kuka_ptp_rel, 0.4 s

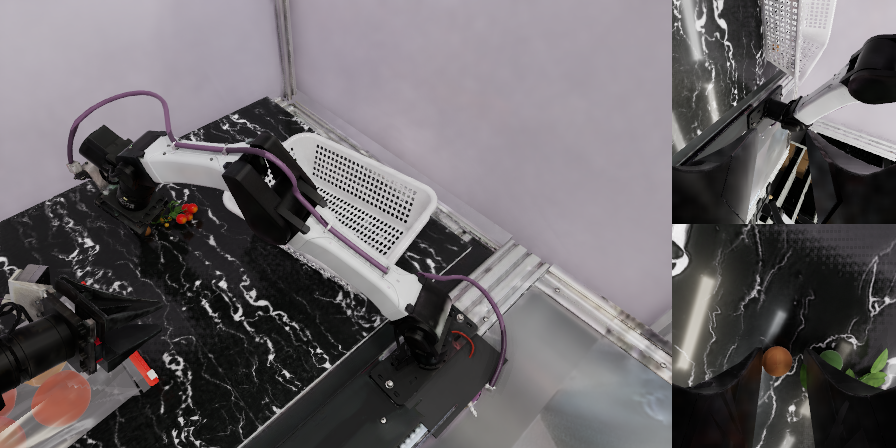R joints 23 150 135 -42 -1 -2, 557 -68 19, 49 22 -84, 43 -90 1, 33. L joints -30 80 49 -5 41 -66, 238 13 188, 20 -88 -43, 11 -42 90, 40. Camera -126 2 698, 48 -42 -77, -66 -75 0

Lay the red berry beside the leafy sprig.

R: PTP_REL {A1 -0.61, A2 -12.07, A3 -7.45, A4 3.21, A5 -1.00, A6 -0.28}
R: GRIP(33.1)
L: GRIP(40.4)
